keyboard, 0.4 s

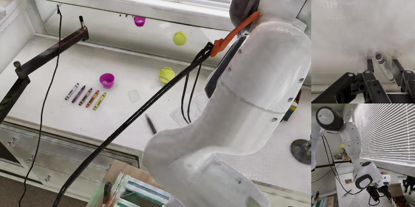R 353 828 714, 16 86 48, -95 0 33, 33. Camera 846, 0 79 61, 100 0 0

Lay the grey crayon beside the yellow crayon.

> r1 s1 x33
